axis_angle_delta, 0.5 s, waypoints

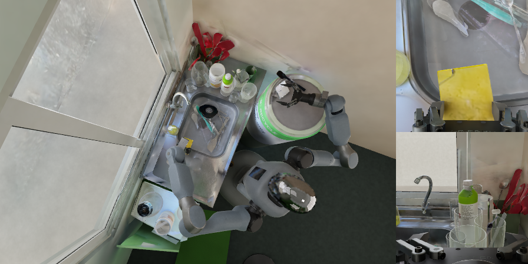R 300 -444 267, 89 40 -24, 40 -91 -1, 103. L 526 142 45, 6 -24 -97, -98 -21 -1, 63. Camera 391 141 1454, 10 -9 -99, -76 -66 -1

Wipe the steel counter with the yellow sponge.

left position: -1.4 4.0 -3.2; rotation: 0.54 0.73 -0.42 1.0; gripper: 4.3
